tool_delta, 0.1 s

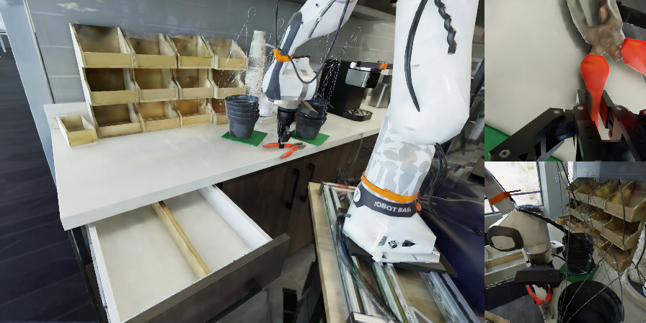R 199 381 905, 2 100 8, 10 7 -99, 18. Camera 396, 4 47 88, 100 -9 0

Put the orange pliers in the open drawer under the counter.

R479554461496499485483
